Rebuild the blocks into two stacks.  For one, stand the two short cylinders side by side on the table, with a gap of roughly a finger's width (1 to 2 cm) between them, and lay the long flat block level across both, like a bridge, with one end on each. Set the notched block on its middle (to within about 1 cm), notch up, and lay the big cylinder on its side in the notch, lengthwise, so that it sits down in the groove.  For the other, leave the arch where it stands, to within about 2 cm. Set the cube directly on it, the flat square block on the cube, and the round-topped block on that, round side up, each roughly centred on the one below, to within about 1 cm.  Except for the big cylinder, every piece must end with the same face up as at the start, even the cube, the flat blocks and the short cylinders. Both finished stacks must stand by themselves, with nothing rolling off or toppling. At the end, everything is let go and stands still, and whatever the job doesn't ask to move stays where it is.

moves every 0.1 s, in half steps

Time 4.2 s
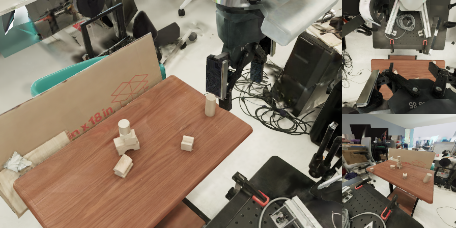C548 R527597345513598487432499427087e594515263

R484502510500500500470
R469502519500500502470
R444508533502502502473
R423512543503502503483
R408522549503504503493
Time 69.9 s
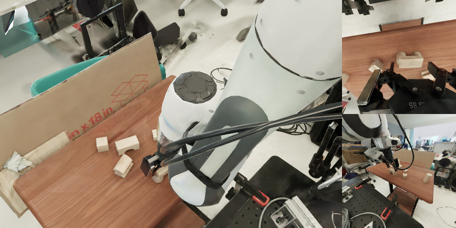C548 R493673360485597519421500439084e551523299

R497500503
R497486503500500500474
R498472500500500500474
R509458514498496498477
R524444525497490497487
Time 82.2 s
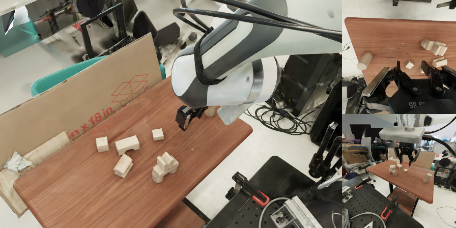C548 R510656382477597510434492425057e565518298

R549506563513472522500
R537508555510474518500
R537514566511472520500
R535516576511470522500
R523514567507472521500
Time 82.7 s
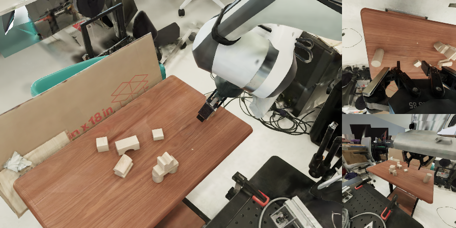C548 R519657390466593513444490418057e567519302

R524516573505472523500
R523516577504470528500
R512512565503474524500
R517512568503476524500
R514512566503478522500
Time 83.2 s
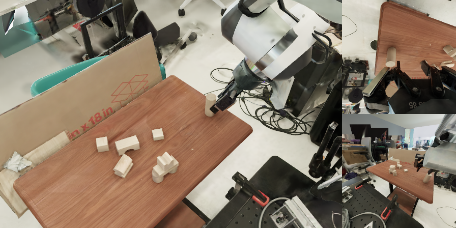C548 R528661401454588510455487411057e569523311

R508510558503478522500
R510510555502482520500
R509508549502484518500
R505506544503484516500
R502502538503486514500
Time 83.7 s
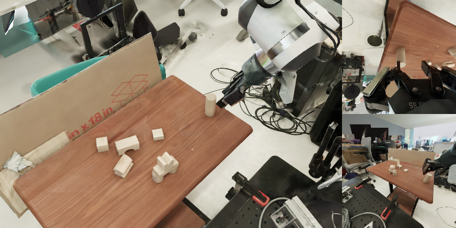C548 R533664409446584507463484408057e571528319

R497500531503488512500
R496498528502490510500
R495498526500490510500
R497496525500490510500
R501498524501488512500
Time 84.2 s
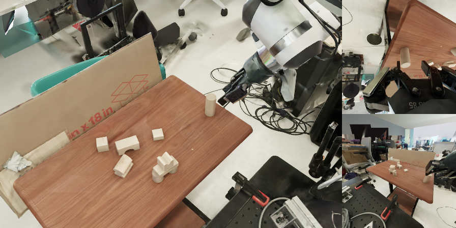C548 R534665412444583506465484408057e572530322

R503498524502488510500
R500498518502490510500
R497496515502490508500
R492494510500492508500
R492492508500492508500
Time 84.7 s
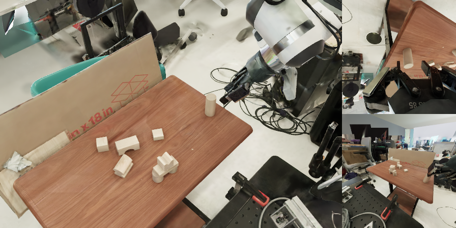C548 R535665414443582506467484407057e573531324

R492492508502492508500
R493492508501492506500
R495492507501494506500
R495496505
R497498503
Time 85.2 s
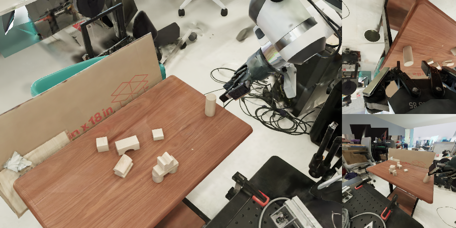C548 R534664415440580505470483406057e573532325

hold
hold
hold
hold
hold
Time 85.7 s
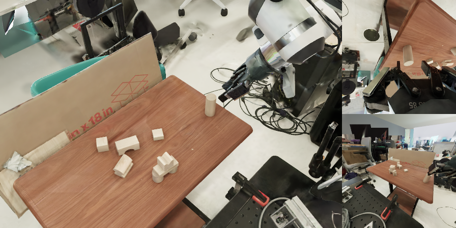C548 R534664415440580504471483406057e573532325

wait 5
R494510499
R487520499
R477532499
R474542502
R473546508
R472546512
